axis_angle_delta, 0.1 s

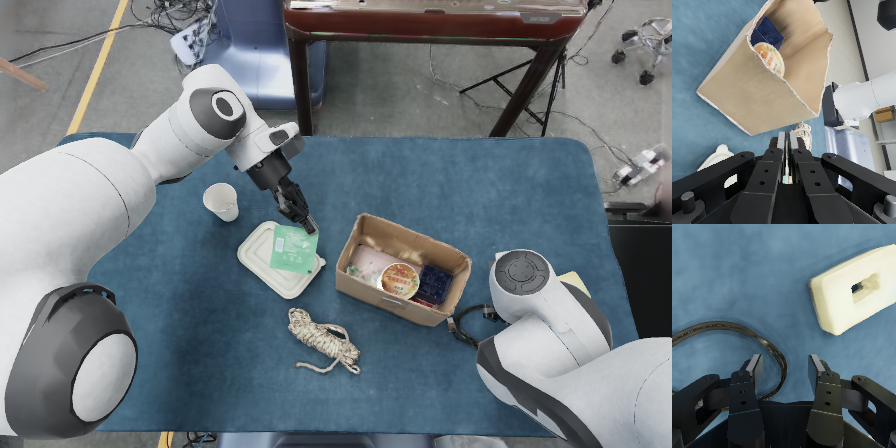R 385 -434 61, -4 -40 -91, -3 -91 41, 41. L 539 6 174, -61 -57 -56, -70 4 72, 2. Camera 252 -42 870, 39 -1 -92, 2 -100 1

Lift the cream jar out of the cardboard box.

right position: -0.3 2.9 7.8; rotation: 0.88 0.01 -0.47 8.5; gripper: 6.3
left position: 0.0 0.0 0.0; rotation: -0.47 0.82 0.34 0.1; gripper: 0.0
